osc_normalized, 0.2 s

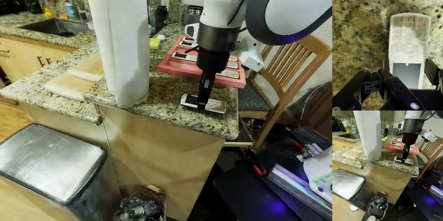R 318 314 33, 1 -2 -100, -71 70 -3, 55. Camera 31 608 335, 64 -38 -66, -46 -88 6

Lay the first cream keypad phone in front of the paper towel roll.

[0.006, -0.002, -0.066, 0.000, 0.000, 0.000, 0.67]
